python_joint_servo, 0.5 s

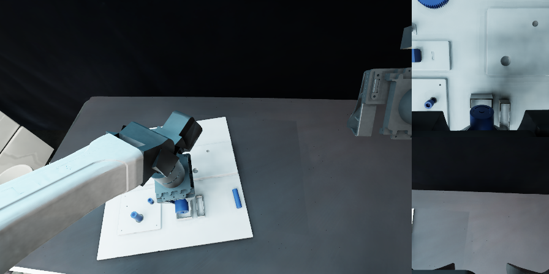R joints 0 73 72 -41 0 0, 342 -253 233, 74 -1 -67, -1 -100 1, 73. L joints -27 90 60 -52 -8 -38, 237 127 68, 20 6 -98, 20 -98 -2, 29. Camera 90 9 561, 56 12 -82, 7 -99 -9
right.servo_j([-0.005, 1.279, 1.258, -0.716, 0.005, -0.002])
right.gripper.move(0.073)
left.servo_j([-0.469, 1.577, 1.056, -0.899, -0.144, -0.659])
left.gripper.move(0.029)

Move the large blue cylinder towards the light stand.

left.servo_j([-0.464, 1.541, 0.998, -0.824, -0.131, -0.642])
left.gripper.move(0.000)
